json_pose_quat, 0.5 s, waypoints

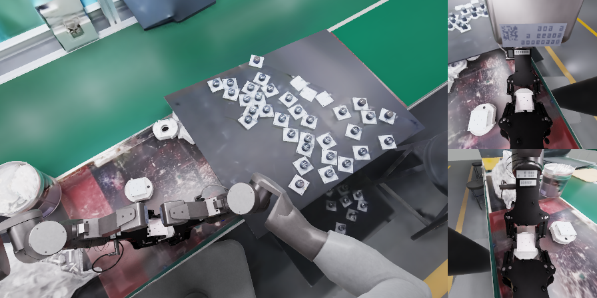R 248 -6 22, 0 82 -58, 100 0 0, 57. L 248 4 50, 0 -68 -73, -100 1 0, 41. Camera 126 -125 785, 37 -10 -93, -23 -97 1
{"right": {"position": [0.248, -0.006, 0.022], "rotation": [0.325, -0.628, -0.627, -0.326], "gripper": 0.057}, "left": {"position": [0.248, 0.004, 0.050], "rotation": [0.259, 0.656, -0.661, 0.258], "gripper": 0.041}}

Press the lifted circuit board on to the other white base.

{"right": {"position": [0.249, -0.006, 0.023], "rotation": [0.325, -0.628, -0.627, -0.327], "gripper": 0.070}, "left": {"position": [0.248, 0.005, 0.051], "gripper": 0.057}}
